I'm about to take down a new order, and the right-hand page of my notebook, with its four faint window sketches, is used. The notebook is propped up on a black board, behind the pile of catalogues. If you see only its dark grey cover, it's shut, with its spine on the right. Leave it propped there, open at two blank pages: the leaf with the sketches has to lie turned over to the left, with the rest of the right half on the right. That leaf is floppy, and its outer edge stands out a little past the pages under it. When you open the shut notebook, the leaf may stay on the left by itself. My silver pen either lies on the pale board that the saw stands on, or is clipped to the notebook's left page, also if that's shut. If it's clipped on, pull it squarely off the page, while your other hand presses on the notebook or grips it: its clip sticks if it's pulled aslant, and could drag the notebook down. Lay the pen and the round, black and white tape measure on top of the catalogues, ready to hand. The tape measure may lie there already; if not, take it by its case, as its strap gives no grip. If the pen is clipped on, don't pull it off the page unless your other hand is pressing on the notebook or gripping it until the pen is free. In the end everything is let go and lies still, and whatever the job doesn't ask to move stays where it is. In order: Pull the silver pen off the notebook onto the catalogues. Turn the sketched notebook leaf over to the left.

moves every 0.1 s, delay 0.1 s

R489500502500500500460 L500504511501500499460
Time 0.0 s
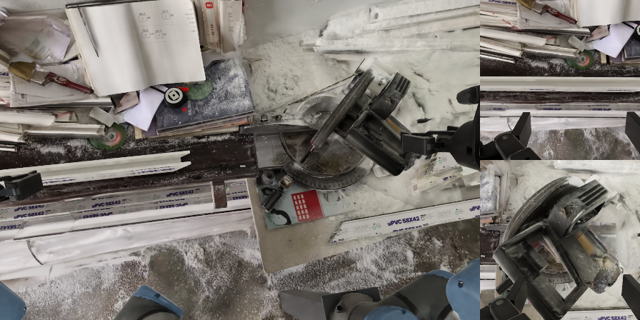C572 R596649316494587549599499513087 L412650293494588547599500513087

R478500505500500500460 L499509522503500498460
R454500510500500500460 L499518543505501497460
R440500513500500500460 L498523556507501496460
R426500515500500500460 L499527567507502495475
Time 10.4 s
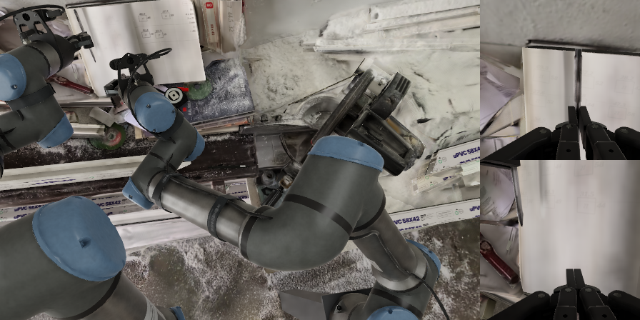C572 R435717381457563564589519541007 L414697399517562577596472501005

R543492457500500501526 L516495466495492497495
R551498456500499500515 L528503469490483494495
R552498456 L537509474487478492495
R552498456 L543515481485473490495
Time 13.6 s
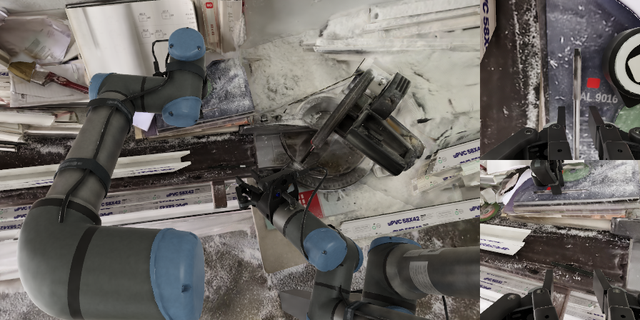C572 R517717313456563565589519542040 L484735365500600500479500598024

hold
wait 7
L500488500
L500476500
L501464504501506505520
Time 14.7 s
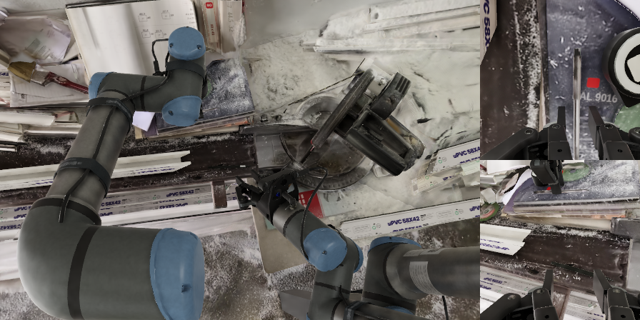C572 R517717313456563565589519542040 L484733365500600499479501598024

L501460507501512510520
L503465511501520516519
L503471514500524519507
L504479516500527522500
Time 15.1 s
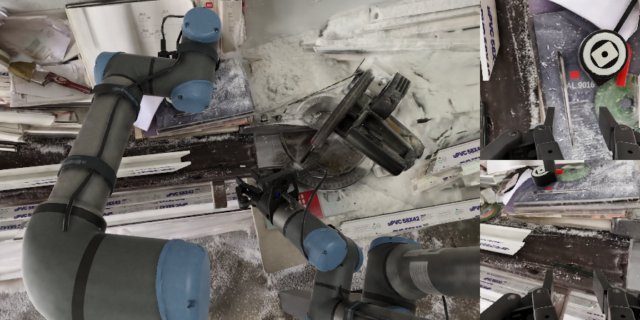C572 R517717313456563565589519542040 L484720368486599501497498600044

L503481516500527522500
L503482515500527522500
L503482515500527522500
L504482516500528522500
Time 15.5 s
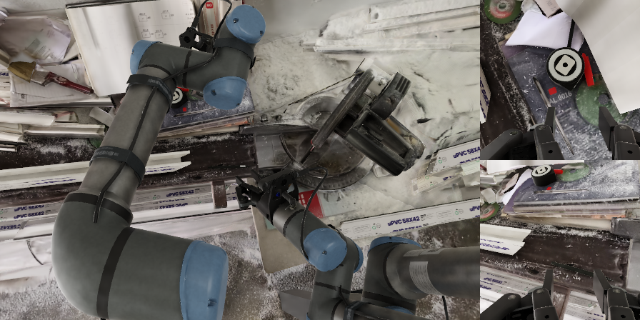C572 R517717313456563565589519542040 L485713374461592510531503595043

L505482517500528522500
L504482518500527522500
L504484517500527522500
L503486518500526521500
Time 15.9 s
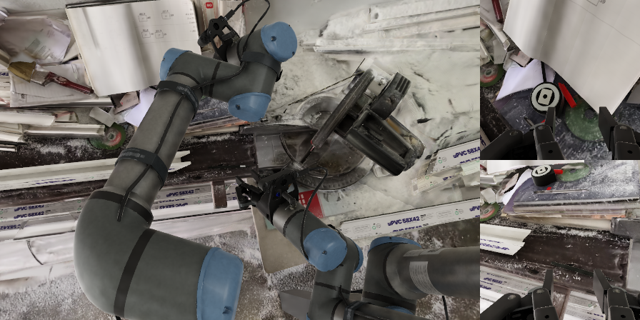C572 R517717313456563565589519542040 L486706381444578528560516578043

L502489519500525520500
L498498521500518515500
L495506523500513511500
L493513521500506505500
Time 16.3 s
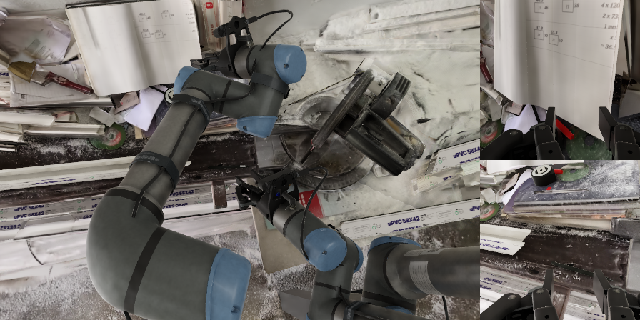C572 R517717313456563565589519542040 L486703388438564545574531559043

L492513518500503503500
L495509510
L498504504
hold
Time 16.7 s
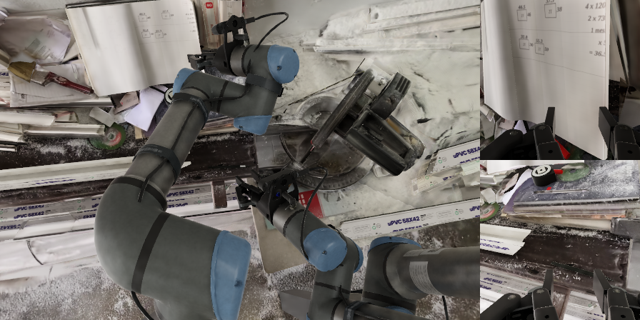C572 R517717313456563565589519542040 L484707394437562547576534556043

hold
L498504506
L495509511
L493514516
L493515517
